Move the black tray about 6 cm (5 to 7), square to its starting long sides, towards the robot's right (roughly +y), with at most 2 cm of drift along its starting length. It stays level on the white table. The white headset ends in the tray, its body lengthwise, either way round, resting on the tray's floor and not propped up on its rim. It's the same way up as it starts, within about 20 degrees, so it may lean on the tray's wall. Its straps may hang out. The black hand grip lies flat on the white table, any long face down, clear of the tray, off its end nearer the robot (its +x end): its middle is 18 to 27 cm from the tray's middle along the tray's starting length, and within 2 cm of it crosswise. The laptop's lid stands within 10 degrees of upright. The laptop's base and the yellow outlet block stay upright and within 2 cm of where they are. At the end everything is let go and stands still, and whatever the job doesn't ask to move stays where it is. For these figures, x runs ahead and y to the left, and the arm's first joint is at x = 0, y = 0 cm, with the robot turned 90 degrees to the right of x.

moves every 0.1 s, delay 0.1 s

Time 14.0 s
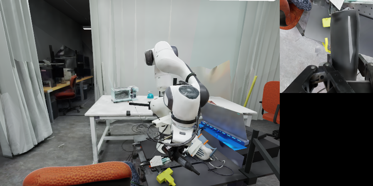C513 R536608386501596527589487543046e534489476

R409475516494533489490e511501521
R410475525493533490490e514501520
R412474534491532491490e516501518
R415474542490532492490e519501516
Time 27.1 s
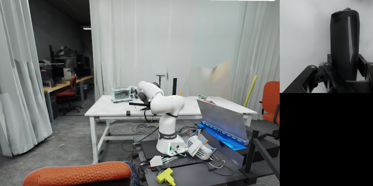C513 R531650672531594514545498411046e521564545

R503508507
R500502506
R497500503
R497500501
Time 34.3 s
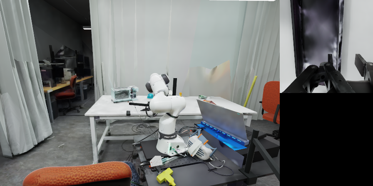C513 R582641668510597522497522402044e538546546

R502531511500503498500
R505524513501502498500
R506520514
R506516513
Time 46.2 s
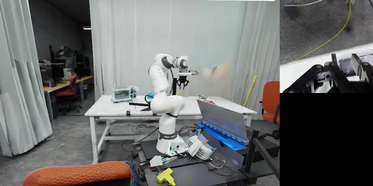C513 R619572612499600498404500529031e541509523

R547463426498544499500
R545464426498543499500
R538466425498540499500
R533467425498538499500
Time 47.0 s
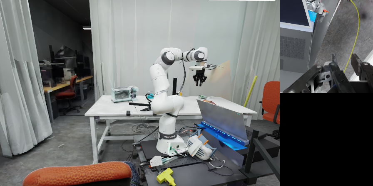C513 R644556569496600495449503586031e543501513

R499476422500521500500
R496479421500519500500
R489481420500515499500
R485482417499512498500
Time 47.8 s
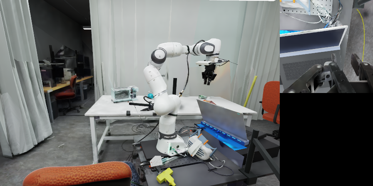C513 R638545524492600501472497596031e529498502

R467486425497500495500e457513495
R469488432497500495500
R475490444497500496500
R479491452497501497500
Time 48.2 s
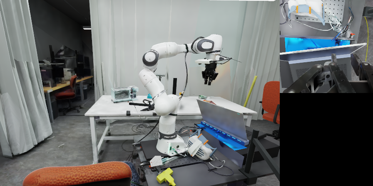C513 R629542504494600501470497595031e518501502

R485492463497501497500
R489492470497501498500e491508507
R493493478497502498500e495506506
R497493482497502498500
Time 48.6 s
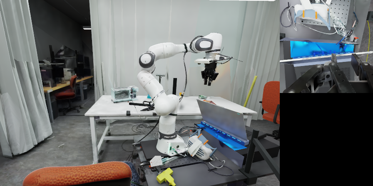C513 R625542496495600501468497595031e514503502

R499493485497503498500
R500492487497503498500
R500492488497503498500
R500492488497503498500
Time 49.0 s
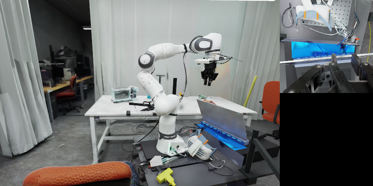C513 R624542495496600501468498595031e513504503

R500493488498503499500
R501494491
R501496495
R501497499
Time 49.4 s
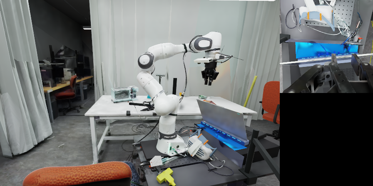C513 R624540492497600499470500595031e513504504

R502498501
R502498502
R501499502
R501499502
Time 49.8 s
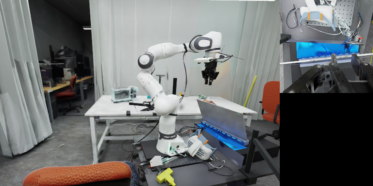C513 R624540492497600499471500596031e513504504

hold
hold
hold
hold
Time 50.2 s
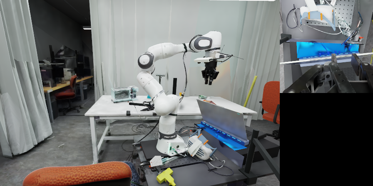C513 R624540492497600499471500596031e513504504

hold
hold
hold
hold
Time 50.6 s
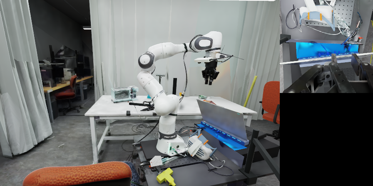C513 R624540492497600499471500596031e513504503

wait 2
R501506498500499499500
R503511496500499498500
R508527490501497495508
R513542483502496493508e489513513
R517559477503494490513e485517516
R518569473504493488507
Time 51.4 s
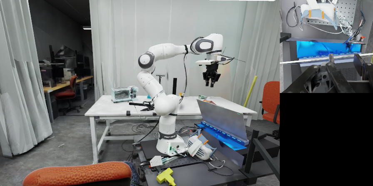C513 R627545490498600499469500595041e513504503

R518575472505493486512
R517576472504494485507
R515574477504495486508e490517518
R513572482503496488500e495513516
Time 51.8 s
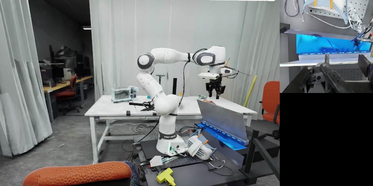C513 R634569482507600505462498592055e512505505

R513565488501497490500
R514557491500499492500
R518541495500500494500
R522527498501500495500
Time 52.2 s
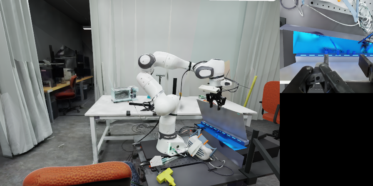C513 R637585482512599505459500591057e513506506

R527513500502501495500
R531505501502501496500
R535496503502501496500
R538490506502502497500
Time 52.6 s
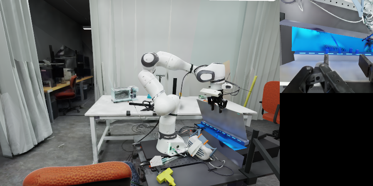C513 R642589484513599504458501591057e517503506

R542487508503502497500
R547486509502502497500
R550487511502501497500
R553488512501501497500
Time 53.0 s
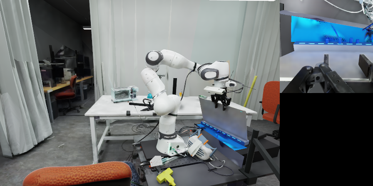C513 R651585488514599505459501591057e525500505

R550491511501501497500
R547493509501501498500
R540496506502501498500
R535497504502501498500
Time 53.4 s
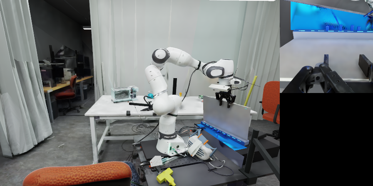C513 R661582492514599505459501591057e534496502

R528499501501501497500
R524500499501501497500
R518500497500501496500
R515500495500501496500
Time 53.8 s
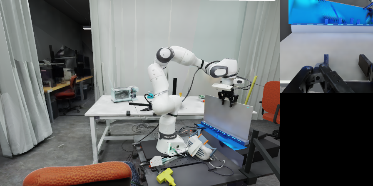C513 R667582495513599507459499591057e540494499

R512501494500502497500
R511501494500502497500
R511501494499501497500
R511501494499501497500
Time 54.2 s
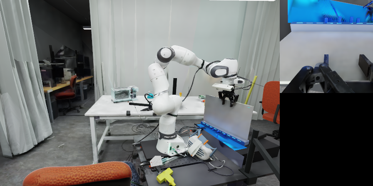C513 R668582495513599507459499591057e541494499

R509501493499501497500
R507500493
R504500495
R501500497
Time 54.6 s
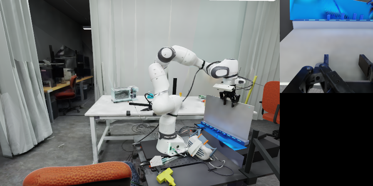C513 R670582494515599507460500592057e542494499

hold
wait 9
R491500497
R484500494
R466501486500502500500
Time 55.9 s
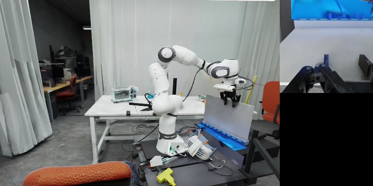C513 R670582493516599506460501592057e541494499

R449502480500504500500
R440505477501513500500
R438507477500521500500
R443510479500533499500
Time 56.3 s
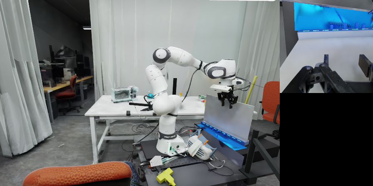C513 R660583487515599505466501594057e534497503

R448513481499542499500
R452515482499547499500
R455517483499550499500
R457518482499552499500
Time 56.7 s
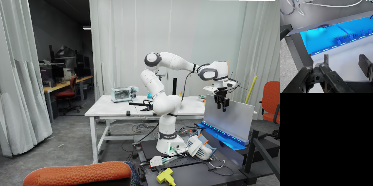C513 R646587480515599496510503599057e521507514

R458519480499553499500
R460519479499553499505
R461518479499553499505
R461518480499553499500
